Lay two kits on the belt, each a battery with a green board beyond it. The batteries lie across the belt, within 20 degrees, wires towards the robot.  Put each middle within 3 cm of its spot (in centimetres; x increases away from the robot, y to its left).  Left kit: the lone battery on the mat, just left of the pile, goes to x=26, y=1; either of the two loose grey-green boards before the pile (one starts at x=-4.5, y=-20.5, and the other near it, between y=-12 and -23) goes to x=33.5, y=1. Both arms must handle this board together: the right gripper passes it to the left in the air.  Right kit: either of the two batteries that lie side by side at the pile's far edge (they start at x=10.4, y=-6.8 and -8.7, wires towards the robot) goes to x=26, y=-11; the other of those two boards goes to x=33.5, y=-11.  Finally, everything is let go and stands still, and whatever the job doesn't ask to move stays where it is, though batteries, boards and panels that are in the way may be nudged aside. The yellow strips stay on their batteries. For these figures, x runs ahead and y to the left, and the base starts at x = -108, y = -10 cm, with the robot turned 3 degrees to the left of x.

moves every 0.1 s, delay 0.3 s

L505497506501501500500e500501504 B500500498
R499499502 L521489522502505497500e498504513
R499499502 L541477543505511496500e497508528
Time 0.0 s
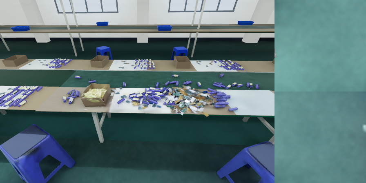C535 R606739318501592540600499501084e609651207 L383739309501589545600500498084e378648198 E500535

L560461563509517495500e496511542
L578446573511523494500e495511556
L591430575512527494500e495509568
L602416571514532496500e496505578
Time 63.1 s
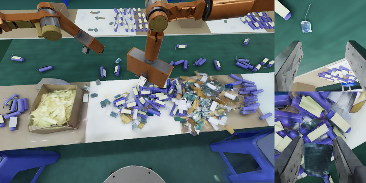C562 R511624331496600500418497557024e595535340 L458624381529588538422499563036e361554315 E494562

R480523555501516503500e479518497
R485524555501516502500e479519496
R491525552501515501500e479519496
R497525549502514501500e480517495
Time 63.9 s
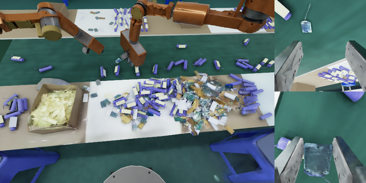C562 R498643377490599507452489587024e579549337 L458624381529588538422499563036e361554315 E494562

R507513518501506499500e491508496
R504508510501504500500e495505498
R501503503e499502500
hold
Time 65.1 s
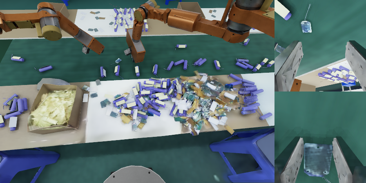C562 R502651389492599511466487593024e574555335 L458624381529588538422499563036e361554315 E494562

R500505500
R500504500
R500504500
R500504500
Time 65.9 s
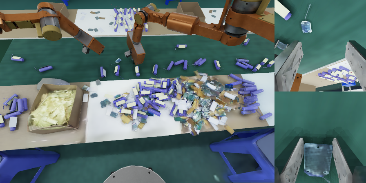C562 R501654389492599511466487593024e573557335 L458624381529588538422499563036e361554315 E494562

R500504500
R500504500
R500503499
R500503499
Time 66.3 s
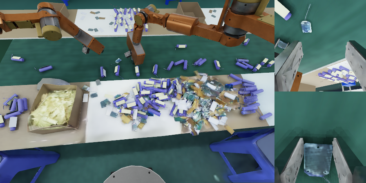C562 R502655389492599511466487593024e573557334 L458624381529588538422499563036e361554315 E494562

R500503500
R500502500
hold
hold
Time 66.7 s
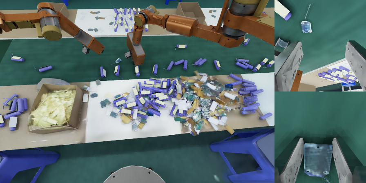C562 R502656389492599511466487593024e572558334 L458624381529588538422499563036e361554315 E494562

hold
R500501500500499500517
R500501500500499500517
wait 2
R503483499
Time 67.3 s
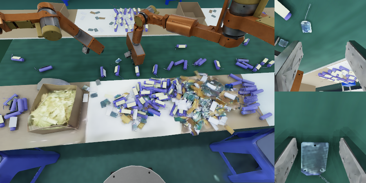C562 R501656390491599512465485592040e572558334 L458624381529588538422499563036e361554315 E494562

R505465500
R520459497
R536460493
R525478498
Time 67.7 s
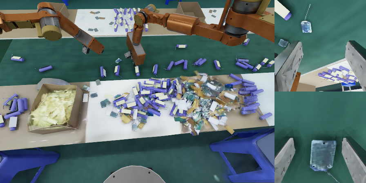C562 R502650389491599511464487593040e577554336 L458624381529588538422499563036e361554315 E494562

R508495502
hold
hold
hold
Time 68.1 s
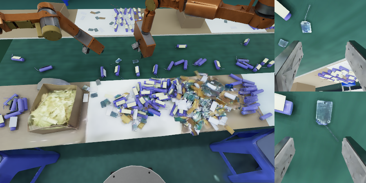C562 R512639388492599511465486593040e588546339 L458624381529588537422499563036e361554315 E494562

hold
hold
hold
hold
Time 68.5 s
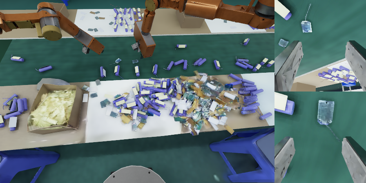C562 R511639388492599511465486593040e588546339 L458624381529588538422499563036e361554315 E494562

hold
hold
hold
hold
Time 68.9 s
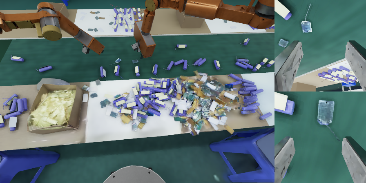C562 R511639388492599511465486593040e588546339 L458624381529588538422499563036e361554315 E494562

hold
hold
hold
hold
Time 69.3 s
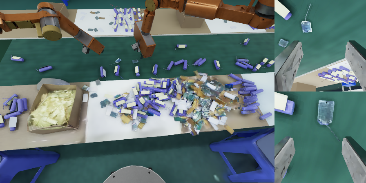C562 R511639388492599511465486593040e588546339 L458624381529588538422499563036e361554315 E494562

done
